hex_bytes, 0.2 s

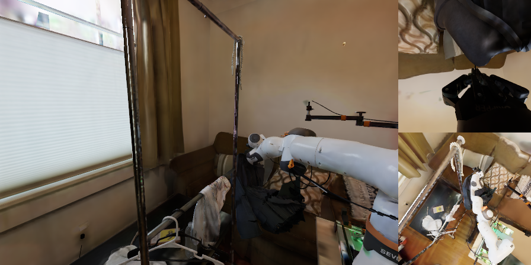R 475 372 1336, 30 44 84, -91 -14 40, 5. Camera 817, 0 17 98, 100 0 0

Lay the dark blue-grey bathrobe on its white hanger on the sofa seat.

8227D181E8137EF826FED
